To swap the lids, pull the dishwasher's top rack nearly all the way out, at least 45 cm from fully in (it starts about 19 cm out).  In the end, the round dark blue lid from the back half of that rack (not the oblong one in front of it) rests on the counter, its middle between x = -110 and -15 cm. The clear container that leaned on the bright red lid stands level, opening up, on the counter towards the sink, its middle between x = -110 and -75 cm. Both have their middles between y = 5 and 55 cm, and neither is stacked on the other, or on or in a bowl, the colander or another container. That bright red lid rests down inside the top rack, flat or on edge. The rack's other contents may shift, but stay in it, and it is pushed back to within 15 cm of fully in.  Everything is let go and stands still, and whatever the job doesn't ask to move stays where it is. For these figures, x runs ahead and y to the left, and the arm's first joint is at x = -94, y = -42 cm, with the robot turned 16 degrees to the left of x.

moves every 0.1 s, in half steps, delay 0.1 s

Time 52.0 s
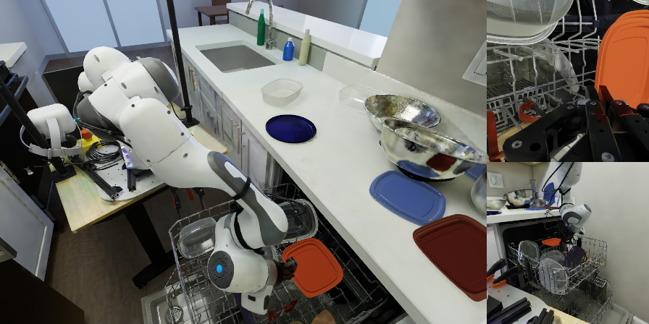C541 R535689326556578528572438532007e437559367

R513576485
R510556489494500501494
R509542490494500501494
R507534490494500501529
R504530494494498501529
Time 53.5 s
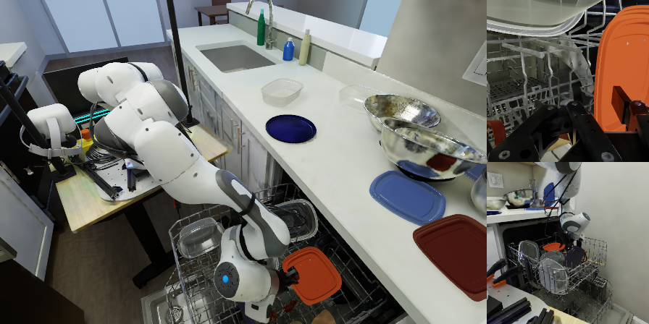C541 R537701323555579525572439533036e440571367

R497496503
R497496503
R497496503
R497496503
R497496503
R497496503
R497496503
R498496505
R498496505
R498496505
R498496505
R498496505
R499496503
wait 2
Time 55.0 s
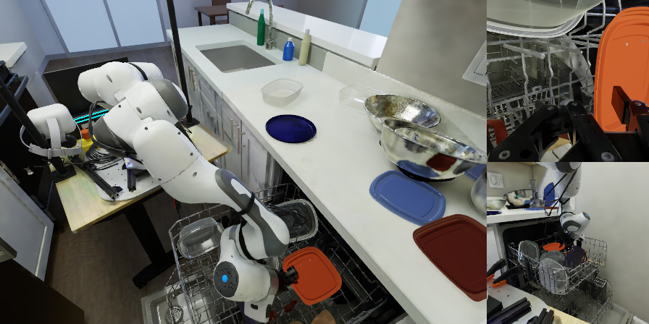C541 R537700324555579526572439533036e439569367

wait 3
R487480495
R472458486
R452428480
R435402476
R419374481498500505500
R409356485495498509500
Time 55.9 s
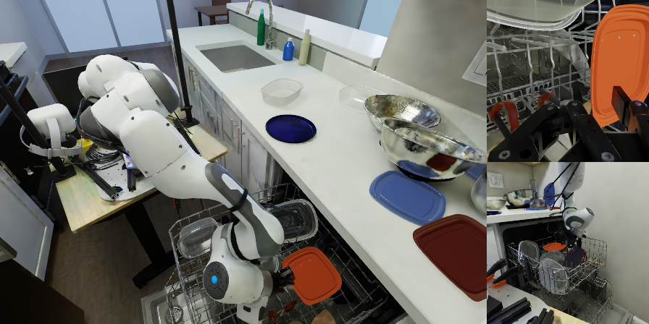C541 R531692320556579525572439532036e435561366

R394352492495498513500
R381356493494498516500
R355386489493500518500
R338414484494502520500
R325452478494502520500
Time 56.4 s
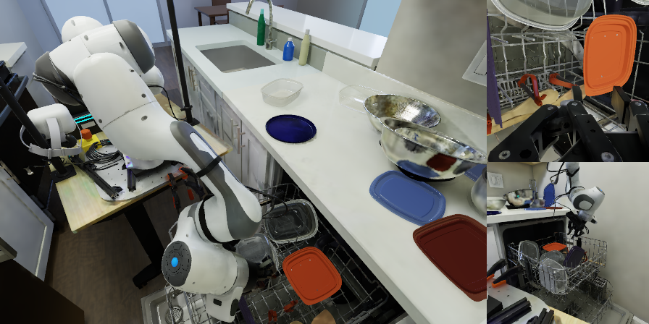C541 R512667314551583523575444535036e424538371

R321478476495502518500
R324496472494500516500
R327502469493498514500
R332502466492496512500
R337498462492496512500
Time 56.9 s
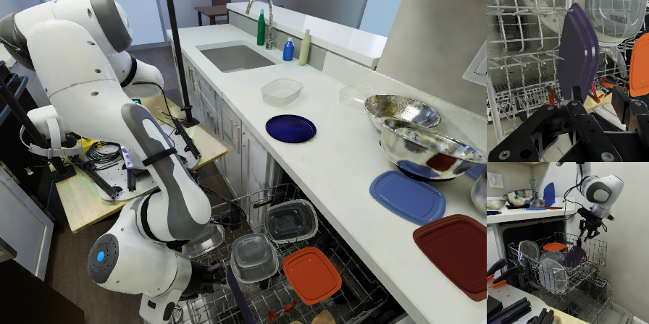C541 R477664309542588520581453535036e414527375

R344510463490496513500
R351524463490496513500
R383554472491496510500
R414578479492496506500
R456604484493496503500
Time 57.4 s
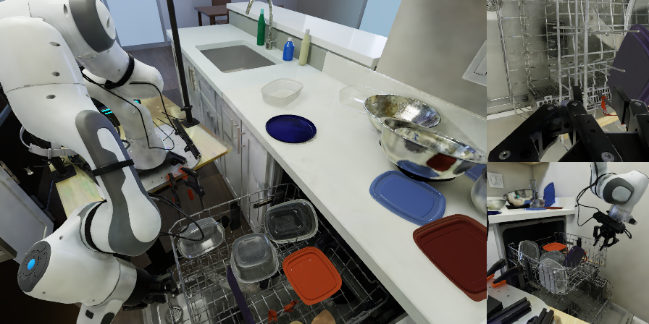C541 R447668306535592518585460536036e406526375

R483626486492496501500
R504636485492498501500
R514634481492498501500
R520596471493498499500
R523560462492498497500
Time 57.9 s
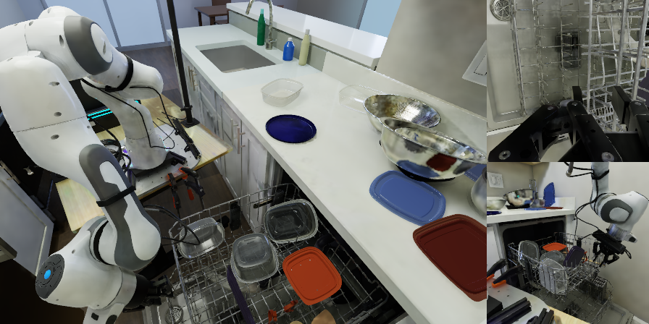C541 R441688310533592519585462536036e404534368

R522530455490500498500
R519512454490500498500
R518508457490500498500
R518508462490500498500
R515512469493500499500
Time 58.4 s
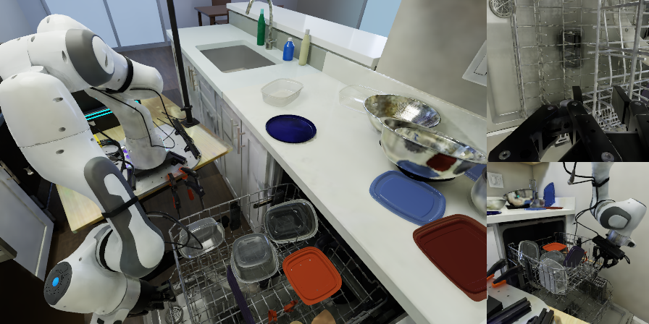C541 R442692308534592518585462537036e405539366

R512514482
R507512490
R501508497
hold
R498496501
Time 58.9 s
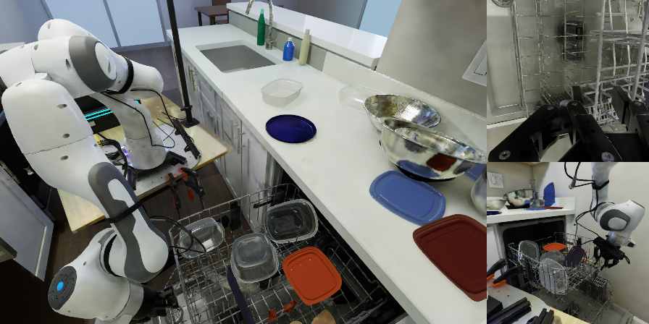C541 R444694305534593516584463539036e405542364

R496494502
R496494502
R497494503
R497494503
R497494503
R497494503
R497494503
R497494503
R497494503
R498496505
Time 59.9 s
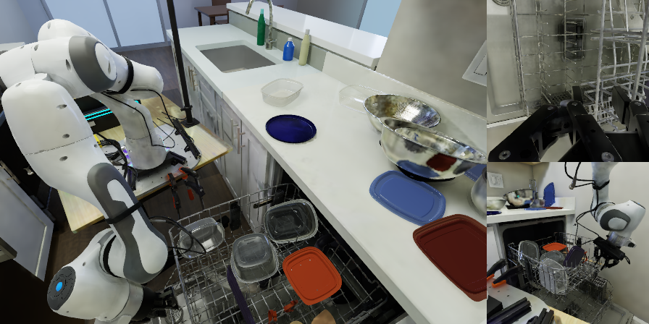C541 R444694304534593515585463538036e405542364

R499498507
R500498509
R499500507
R500498504
hold
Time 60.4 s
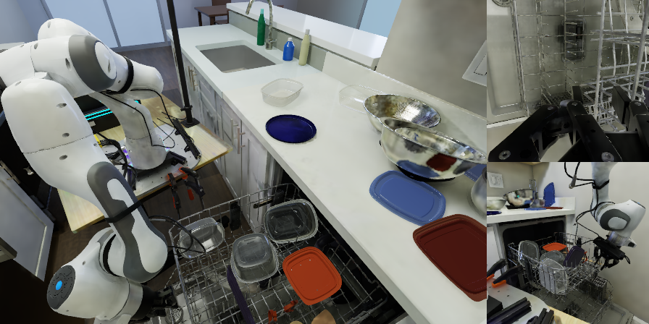C541 R444694305534593515585463538036e406541365

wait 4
R517502508
R532502514
R549502522
R562500527
R588498536
R608498542
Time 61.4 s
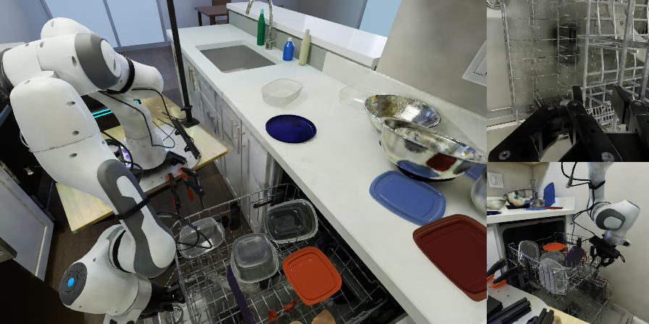C541 R449694308534592517584462540036e409541365

R638498555
R663498568
R679496575
R682496577
R680496576
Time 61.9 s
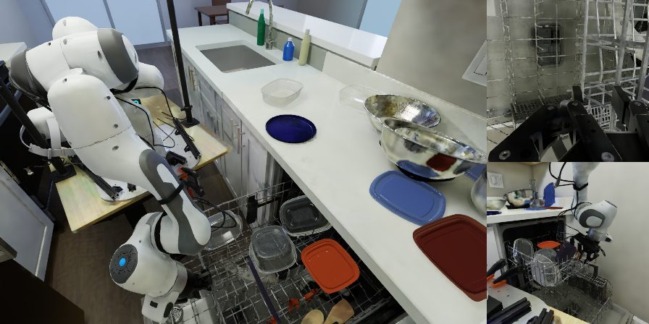C541 R470694318533593517584463540035e418540368

R674496574
R671498572
R669500568499506498500
R672502564500506496500
R678504562500506496500
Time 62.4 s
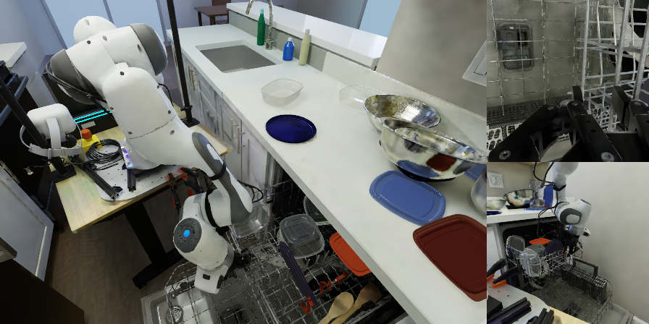C541 R498693332531593517584464541035e433541373

R681508560500506496500
R683510560500506496500
R663512549498506496500
R643512538498506496500
R616514526498506496500
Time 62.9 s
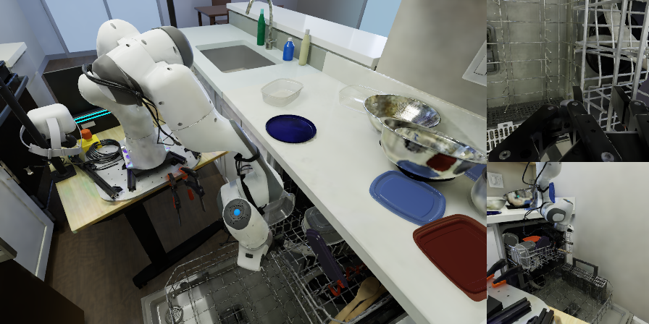C541 R525692346532593518584463540035e446544380

R597514517498506496500
R568516501499506498500
R547516493497506499500
R531516486497506499500
R524516485
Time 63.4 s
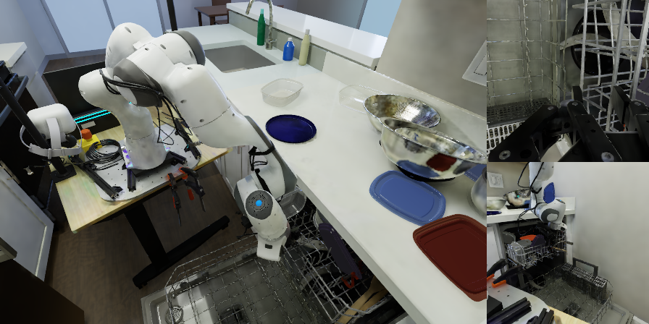C541 R536692350533593517584463540035e452547384

R522516486
R520516487
R519516489
R515512494
R510508498
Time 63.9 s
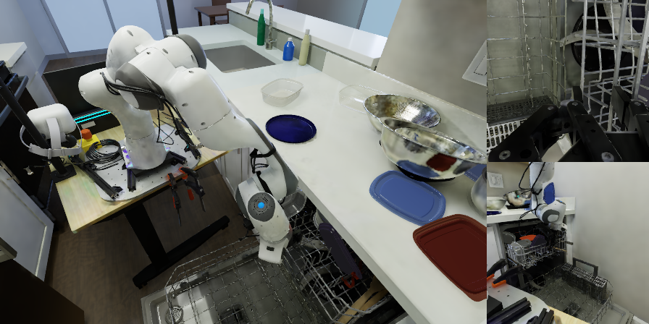C541 R538693349533593516584463539035e453549383

R507502501
R503498503
R502494504
R502494504
R481482495
R461470486
R432452473502500499540
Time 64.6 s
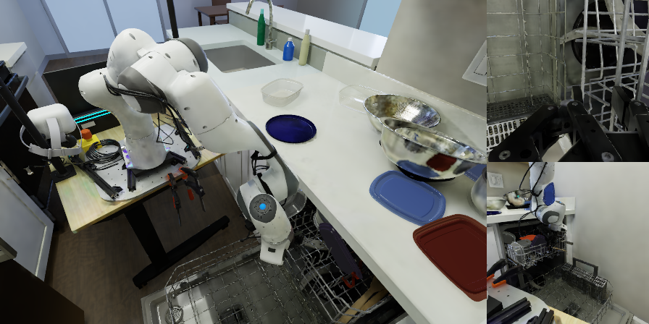C541 R539694348534593515585463538035e453550383

R402438466503498501540
R384430464503496501540
R376428471503494503540
R400446491503492503533
R428462510503492503524
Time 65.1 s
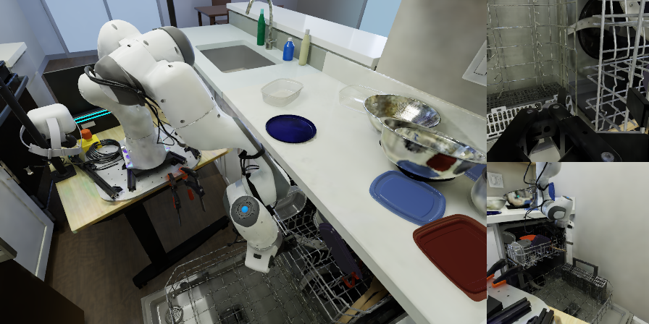C541 R529686338536593513585462536068e446544380

R452478525503492503516
R467488530505492502507
R470492526503492503500
R470492517503494503500
R472490510503494503500
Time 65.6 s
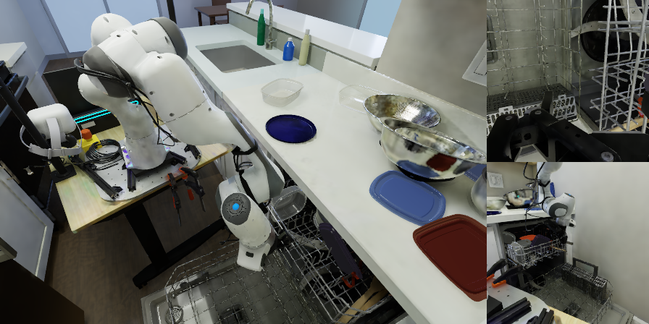C541 R524684339535593514585463537088e442539380

R478488505
R485490500
R493496499
hold
R503504501
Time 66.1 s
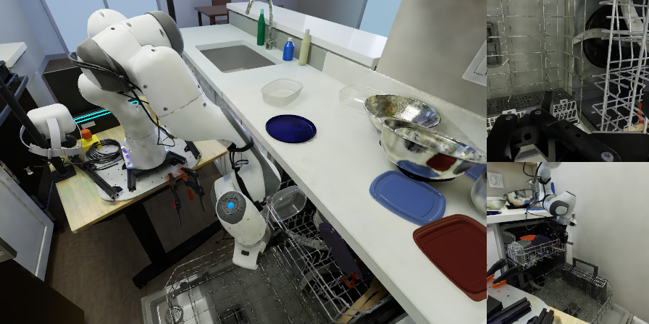C541 R521682340533593516584463539088e441537380

R504506500
R505504498
R505504498
R505504498
R505504498
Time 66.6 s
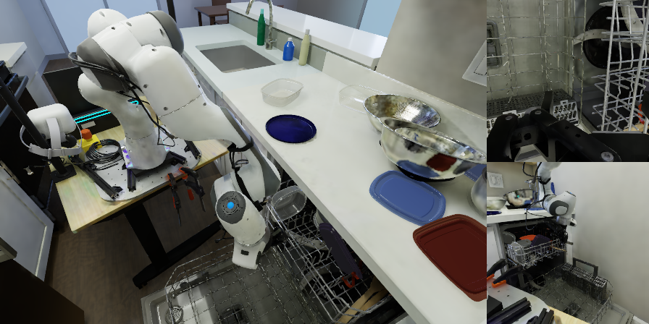C541 R520682341533593516584463539088e441537381

R505504496
R504502494
R504502494
R504502494
R505502496
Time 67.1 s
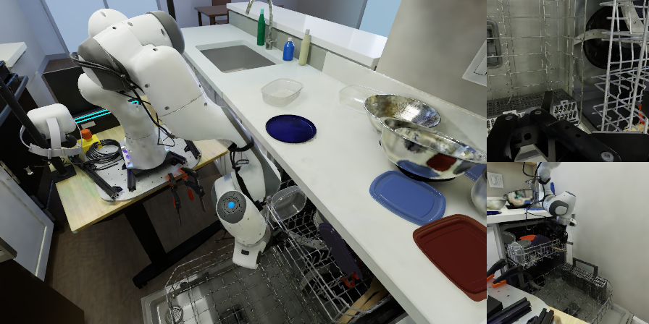C541 R521682341533593516584463539088e441537381

R504504498
R502504499
R503504501
R502504499
hold
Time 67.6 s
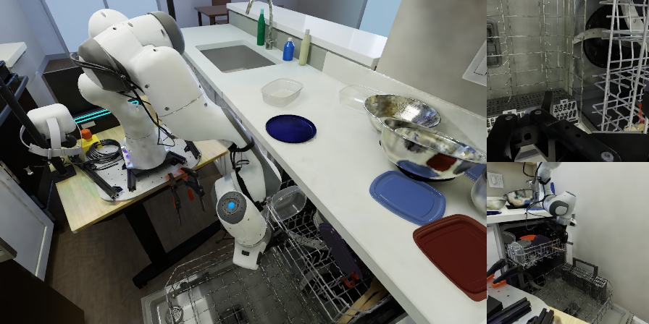C541 R521682340533593516584463539088e441537381

hold
hold
hold
hold
hold
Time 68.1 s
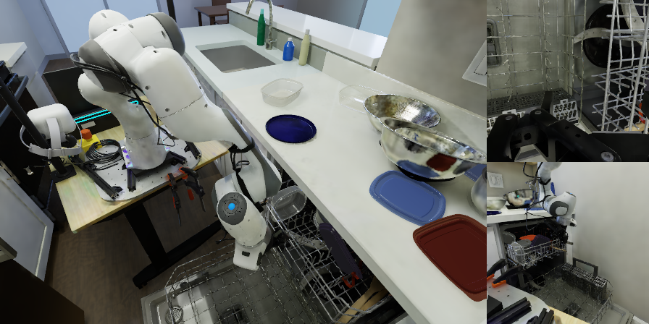C541 R521682340533593516584463539088e441537380

hold
hold
hold
hold
hold
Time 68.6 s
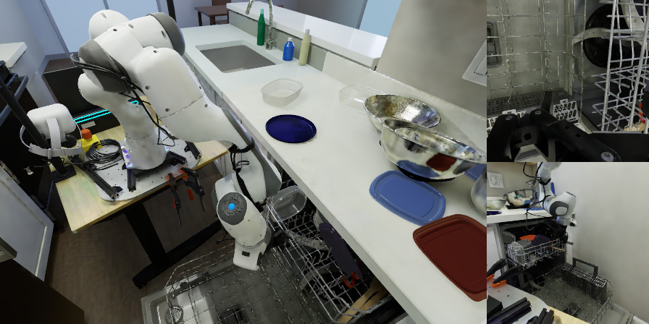C541 R521682340533593516584463539088e441537380

done
